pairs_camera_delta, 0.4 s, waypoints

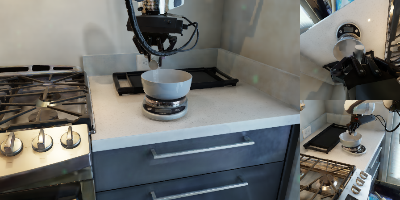R 17 -124 871, 3 78 62, -98 -8 16, 31. Camera 369, 0 -93 -36

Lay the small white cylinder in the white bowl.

position x=+40 y=+50 z=+65 rotation rx=-1.5 ry=+15.3 rz=+5.1 grip=-31
